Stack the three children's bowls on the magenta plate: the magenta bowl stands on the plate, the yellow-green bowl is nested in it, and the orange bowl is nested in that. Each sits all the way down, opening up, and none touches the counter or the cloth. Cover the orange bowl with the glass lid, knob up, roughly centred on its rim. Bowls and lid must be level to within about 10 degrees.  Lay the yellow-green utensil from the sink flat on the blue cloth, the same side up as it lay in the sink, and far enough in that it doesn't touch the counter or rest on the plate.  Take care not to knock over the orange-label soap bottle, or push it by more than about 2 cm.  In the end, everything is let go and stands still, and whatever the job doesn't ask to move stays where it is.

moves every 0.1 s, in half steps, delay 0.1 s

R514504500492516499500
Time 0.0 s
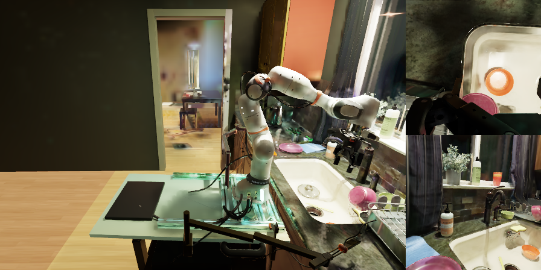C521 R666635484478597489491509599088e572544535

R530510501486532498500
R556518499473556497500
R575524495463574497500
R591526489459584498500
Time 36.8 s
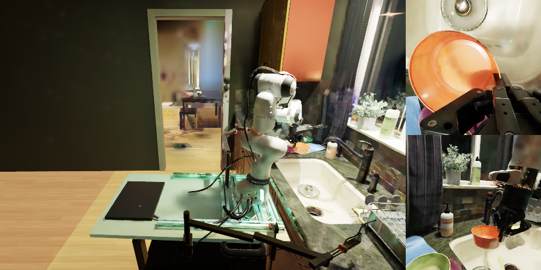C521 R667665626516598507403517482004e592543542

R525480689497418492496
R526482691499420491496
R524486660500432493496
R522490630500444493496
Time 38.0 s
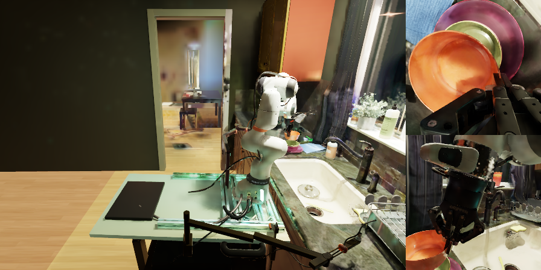C521 R672661667517597517432524431004e603549564

R498496497
R499498496
R499498496
hold
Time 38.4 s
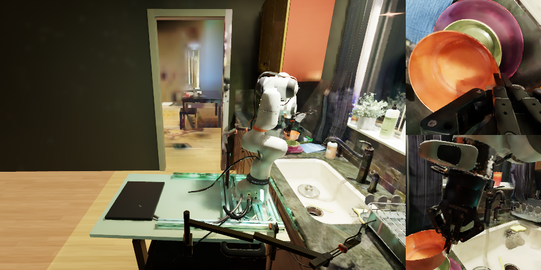C521 R672661667516597517432524430004e604549564

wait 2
R508530497
R518560494498500497496
R516584496
R516598501
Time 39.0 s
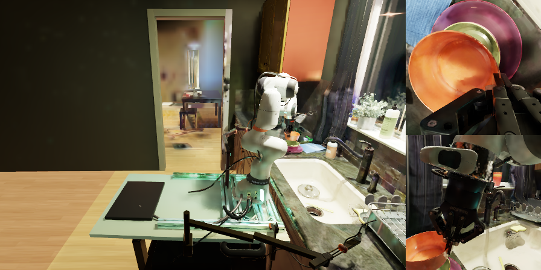C521 R672663666516597516432522430004e604550565

R512590503
R511574505501500494496
R511546505503500493496
R510524503503500493496
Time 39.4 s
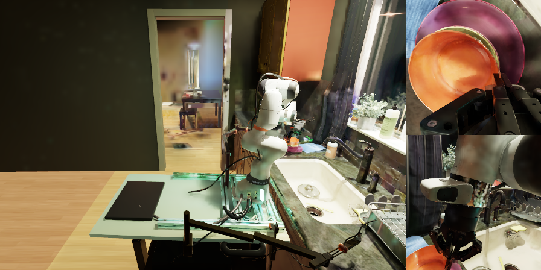C521 R673675666515598515432521430004e608553570

R510510503503500493496
R508506501503500493496
R508506501503500493521
R507506500503500493521
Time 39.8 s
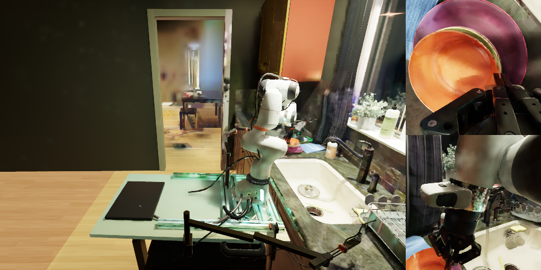C521 R673676666515598516432522430004e609553571

R506506498501500494520
R503508498500500497511
R502506499
R502504499
